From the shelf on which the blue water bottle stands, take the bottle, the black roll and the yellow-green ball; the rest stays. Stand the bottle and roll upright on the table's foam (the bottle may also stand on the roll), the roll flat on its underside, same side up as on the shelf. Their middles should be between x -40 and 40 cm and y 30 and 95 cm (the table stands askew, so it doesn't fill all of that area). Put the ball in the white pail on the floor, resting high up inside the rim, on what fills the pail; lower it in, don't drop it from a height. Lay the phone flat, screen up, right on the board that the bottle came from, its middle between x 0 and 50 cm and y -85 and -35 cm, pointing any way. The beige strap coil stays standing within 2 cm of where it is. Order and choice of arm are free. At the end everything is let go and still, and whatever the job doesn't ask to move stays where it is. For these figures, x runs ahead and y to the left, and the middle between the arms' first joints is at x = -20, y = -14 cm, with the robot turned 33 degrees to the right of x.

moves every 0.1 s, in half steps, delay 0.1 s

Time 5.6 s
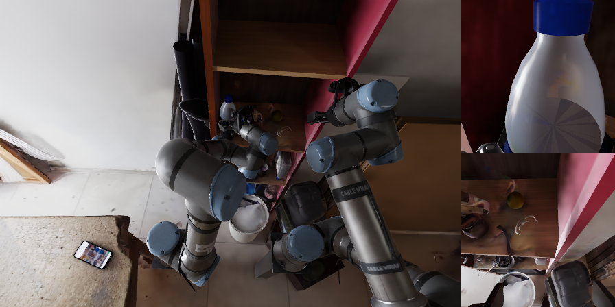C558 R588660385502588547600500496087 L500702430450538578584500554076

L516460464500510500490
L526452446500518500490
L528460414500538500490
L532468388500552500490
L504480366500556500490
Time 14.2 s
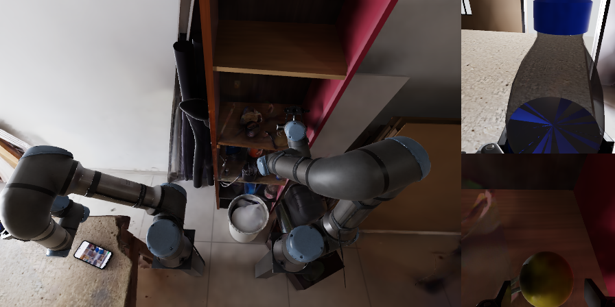C558 R584732438520573565598487485075 L264750312410538477475500597076

R508532528
R506520518
R504512511
R503506507
R501504504
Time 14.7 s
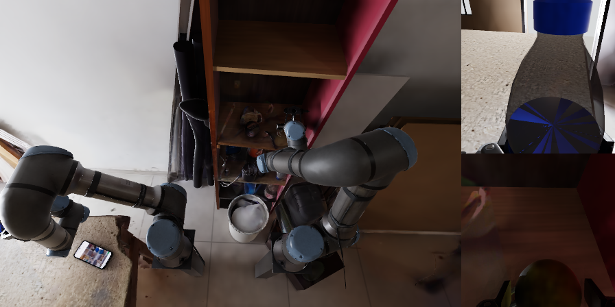C558 R585736442520573565598487485075 L264750312410538477475500597076

hold
hold
hold
hold
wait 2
R500498498500500500460 L500500500500500500514
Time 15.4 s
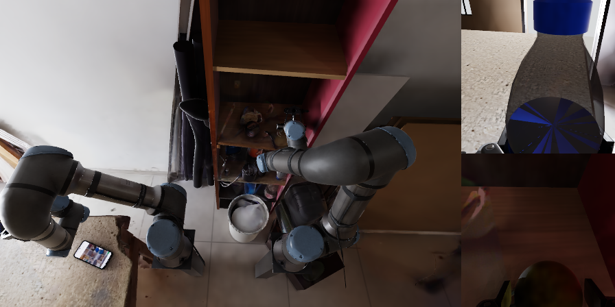C558 R585737442520573565598487485075 L264750312410538477475500597076

R500498498500500500460 L500500500500500500512
R500498498500500500460 L500500500500500500512
L502500500500500500512
R500498498500500500460 L516496503500500500510
R500500498498500500460 L529496506
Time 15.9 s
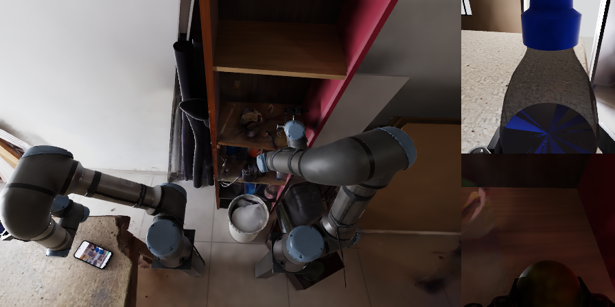C558 R585736442520573565598487485056 L264749312410538477475500597087

R498488491500500500460 L562490515
R495476485500500500460 L593484524
R485450464500498500490 L626474541500504498500
R479428446 L652466557500508498500
R454422419499490504490 L669458581501514496500
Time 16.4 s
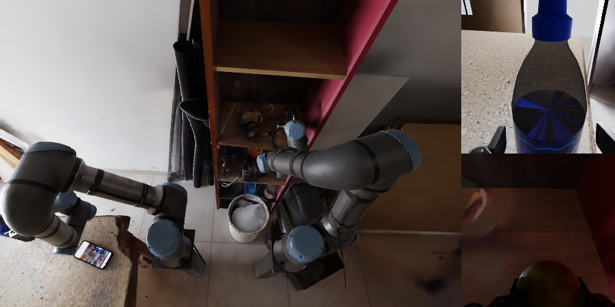C558 R584733440520573565598487485056 L274747315410538478476500597087

R434424396501484506490 L680452597501520494500
R404446373500474510490 L685448611502526492500
R382470354499466514490 L687446619502530490500
R365502345495462515490 L690446624500532490500
R356528339491460514490 L692446625501532488500
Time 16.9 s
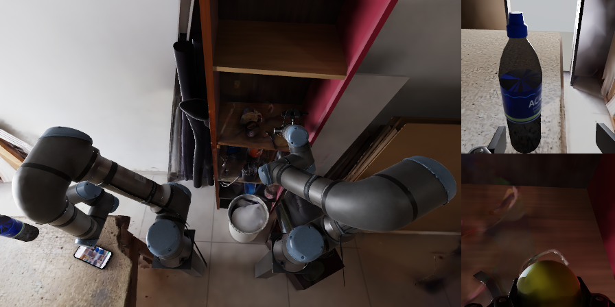C558 R573724424510574567599491495056 L300740330409540488486500599087

R357566343483462513490 L694446625501534488500
R360596350477464512490 L695448623501534488500
R376632370470470506490 L697448621499534485500
R389660387465474503490 L698450620499536485500
R409684409461482500490 L698450618497536485500
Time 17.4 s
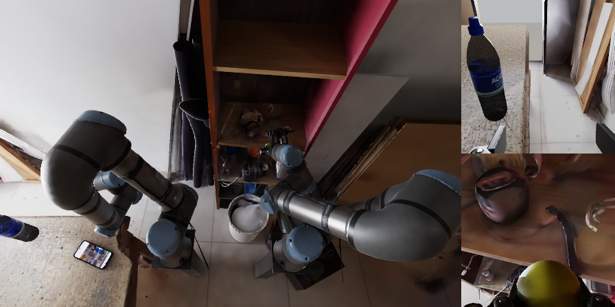C558 R552734402493580560599498514056 L329731349411546504504500600087

R424702427458486495490 L700452616497536485500
R435714441458492493490 L703454613497538483500
R445720450458494493490 L703454611495538483500
R452726455461498492490 L706456607496540481500
R455726460463498492490 L709458604494542480500
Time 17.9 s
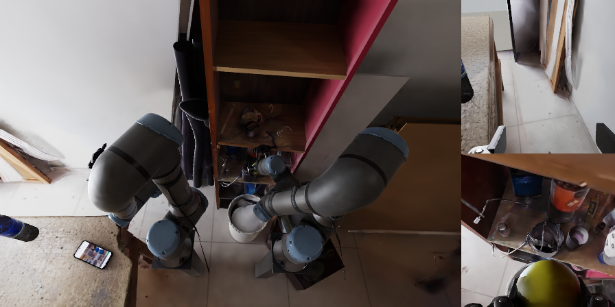C558 R540764391491591541598500521056 L359723367417553520523500597087

R461728463465500493490 L712460598492544480500
R465730464469502493490 L715462593492546482500
R470732467471504494490 L717462585490548481500
R474734468475506495490 L721464577489550483500
R480734469478506495490 L725468568489552483500
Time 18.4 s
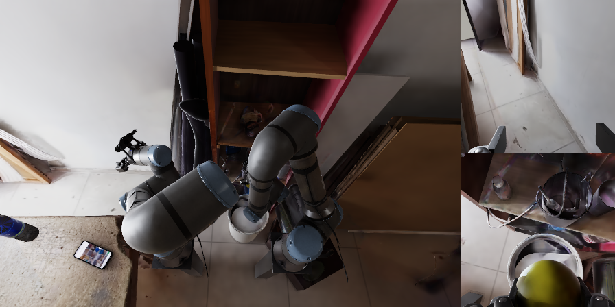C558 R534798385495597524598500521056 L391716382430561536545500589087

R486734470482508496490 L726470560489554485500
R490734471486508497490 L730474553489556485500
R494736472488506498490 L732476545486558487500
R498736473492506500490 L733478537486560489500
R502736472494506501490 L735482531486562489500
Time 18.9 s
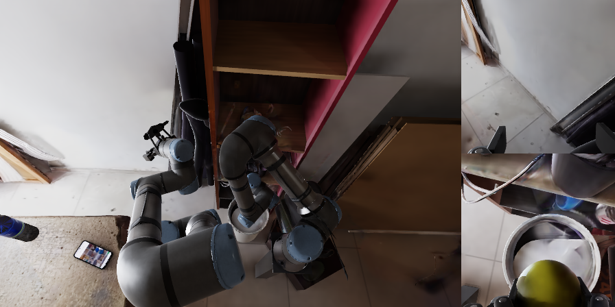C558 R532833382498599515598500517056 L425712392447569550569500573087

R504734472496504501490 L738484526488562491500
R506732473498504500490 L739486522488562491500
R507712475 L739490522487560493500
R509694477502504500490 L738492524487558493500
R510654484 L737496530489552496500
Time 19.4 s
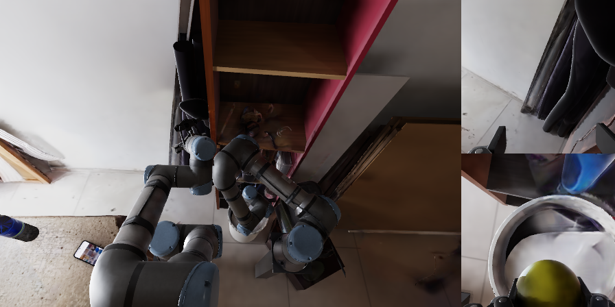C558 R532867378498599513599500515056 L460709397468574559588500547087

R509620488 L736498534489548496500
R506578491 L734504543492538498500
R503548495 L730508551494528499500
R503526497 L723520566496512499500
R502514498 L719530577498500500500
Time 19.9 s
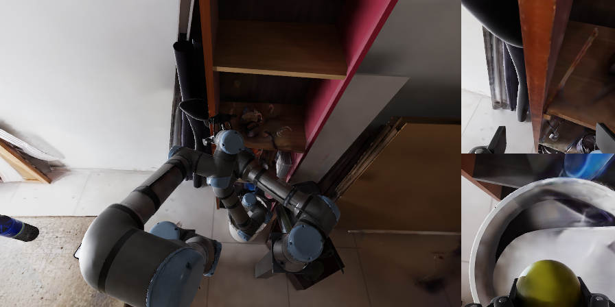C558 R533884376498599514599500514056 L495708403484578561597500526087

R500508498 L710544589500486500500
R500504500 L702556598500478502500
L680562595500472502500
L661564589500470502500
L626556572500474502500
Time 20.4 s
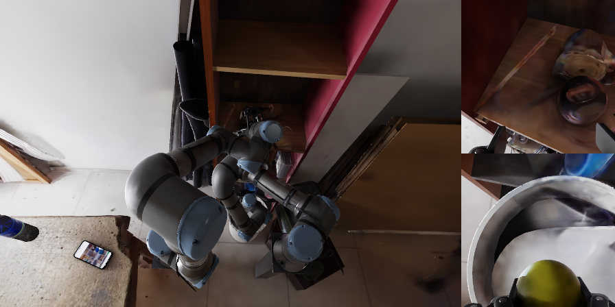C558 R533885376498599514599500514056 L526714417480578559595500532087

L596548557500478502500
L562534536500486500500
L536524522500492500500
L518514510
L509510504
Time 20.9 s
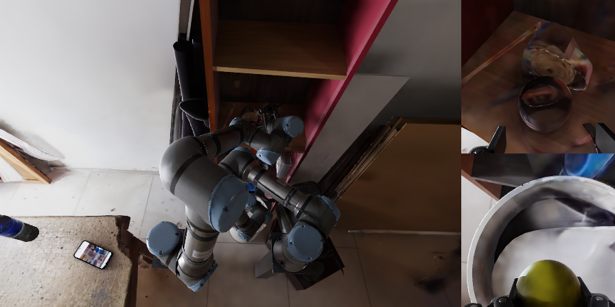C558 R533885376498599514599500514056 L540720425474578557591500542087

L504506501
L502506500
L502504500
hold
hold
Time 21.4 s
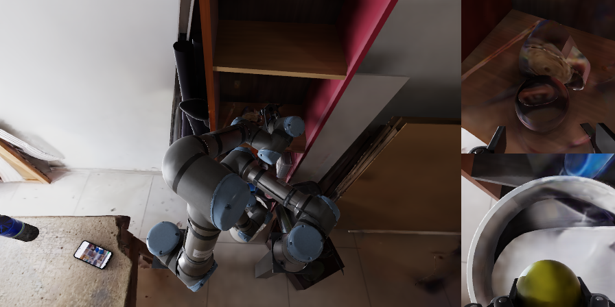C558 R533885376498599514599500514056 L541721425474578557591500542087

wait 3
R500512500 L494506507500502500500
R498524500 L489514512500506500500
R496548499 L480534528500512500500
R494570499 L469552542500518500500
R494578499 L464568554500518500500
R496580499 L463578560500516500500
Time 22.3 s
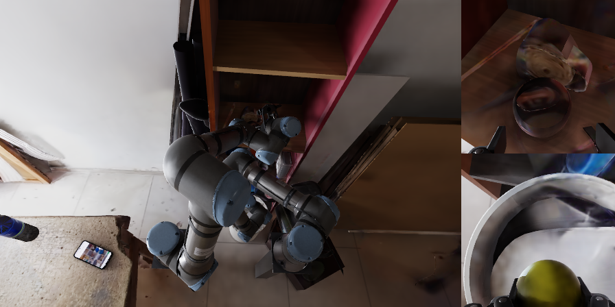C558 R532890376498599514599500514056 L539724428476578558592500538087

R498570500 L467576558500512500500
R500560498 L472572553500506500500
R500542498 L478560544
R500528498 L484550537
R500516498 L489534524
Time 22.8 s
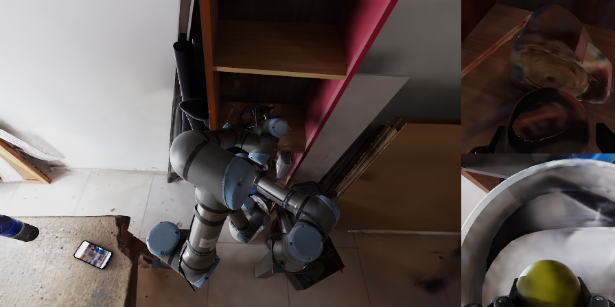C558 R532899376498599514599500514056 L534735436479578559594500533087

R500510498 L492522517
R500506498 L496512509
L497506505
L499502504
hold
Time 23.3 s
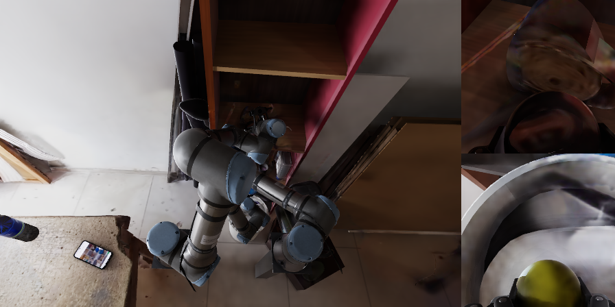C558 R532901376498599514599500514056 L533738439479578559594500533087

hold
hold
hold
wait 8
R500500500500500500523 L500500500500500500460
R500500500500500500523 L500500500500500500460
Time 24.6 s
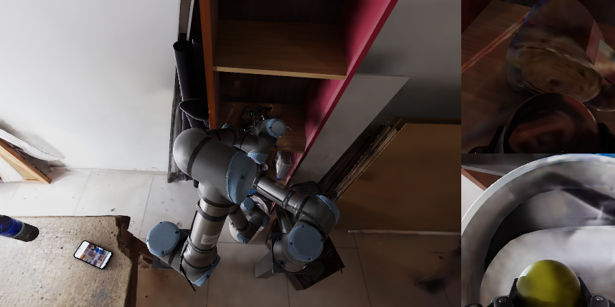C558 R532901376498599514599500514056 L533738439479578559594500533087

R500500500500500500523 L498500500500500500460
R500500500500500500523 L498500500
R500486500500500500518 L502486490500500500460
R500474500 L506474483500500500460
R502444500 L504444460500502500460
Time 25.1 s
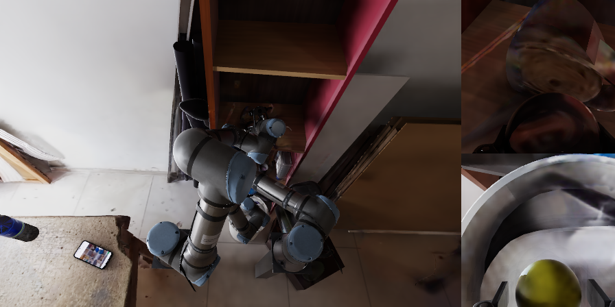C558 R532900376498599514599500514079 L533738439479578559594500533081

R502420500 L504416442
R502400500 L481388414500506500490
R502388500 L457366395500508500490
R502400498 L428358378500508500490
R502414498 L403356367500508500490
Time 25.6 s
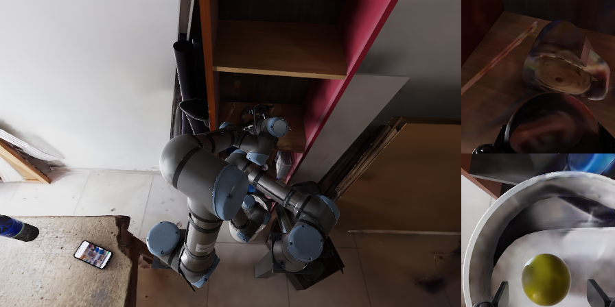C558 R532889376498599514599500514079 L532725429480578560595500531081

R502442498 L378370362
R500464498 L358384360
R500480498 L335410363500496500490
R500490498 L319434370500490500490
R500494500 L302464382500480500490
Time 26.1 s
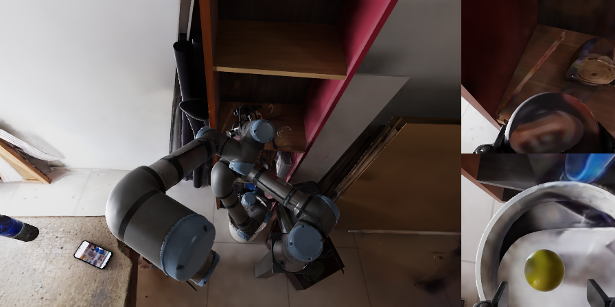C558 R532880376498599514599500514079 L513705409482578560596500529081

L291486394500474500490
L282506409500466500490
L278520420500460500490
L275534432500456500490
L274542440500452500490
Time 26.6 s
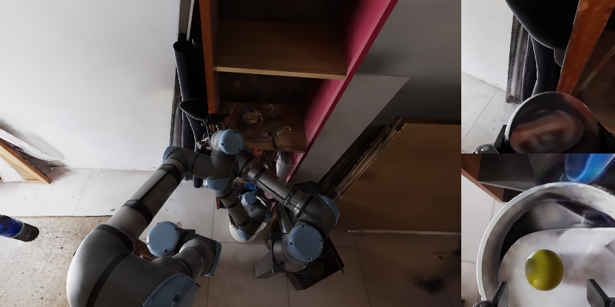C558 R532879376498599514599500514079 L481703394473578557590500543081

L272550448500450500490
L271554453500448500490
L272558458500448500490
L271560462500446500490
L273564460500446500490
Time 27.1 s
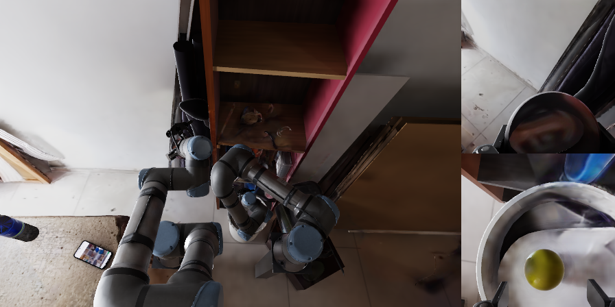C558 R532879376498599514599500514079 L446710387459578548576500565081

L274568458500446500490
L275572452500446500490
L278576447500448500490
L280580437500450500490
L284582430500452500490
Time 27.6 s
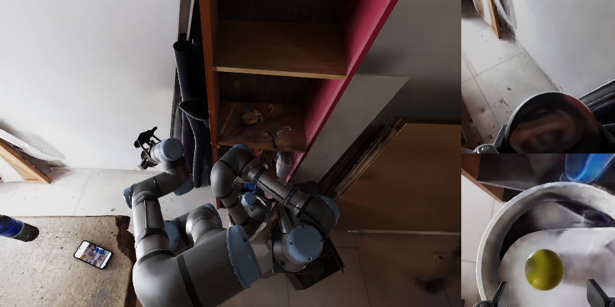C558 R532879376498599514599500514079 L412720381448578535555500583081

L290586419500454500490
L293588413500456500490
L299592404500458500490
L303594399500460500490
L309598390500462500490
